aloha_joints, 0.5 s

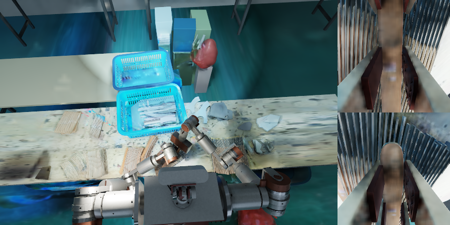R joints 139 -98 -126 -67 37 112 89, 383 -31 52, -15 15 -98, -71 -71 0, 17. L joints -102 -107 159 -99 -1 110 -25, 345 8 58, 13 -13 -98, -71 -70 0, 18. Camera -82 42 1402, 51 -1 -86, -6 -100 -2
[-1.777, -1.865, 2.777, -1.735, -0.012, 1.912, -0.441, 0.21, 2.430, -1.713, -2.203, -1.176, 0.638, 1.952, 1.560, 0.20]

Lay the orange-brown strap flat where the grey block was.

[-1.776, -1.865, 2.776, -1.735, -0.010, 1.912, -0.440, 0.36, 2.430, -1.713, -2.203, -1.176, 0.638, 1.952, 1.560, 0.00]
